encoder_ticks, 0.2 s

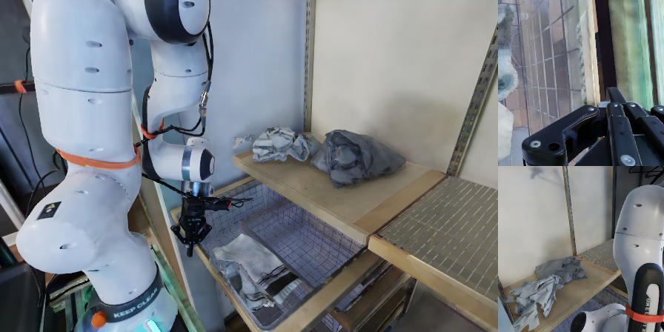R joints -31 16 60 -162 -24 138 -33, 168 129 -141, -41 -28 -87, -91 14 39, 0. Camera 10 -436 415, 52 72 -45, 79 -61 -8
1693,2233,2726,206,1777,3613,1675,0

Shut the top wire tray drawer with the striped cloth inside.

1688,2222,2733,200,1781,3614,1680,0
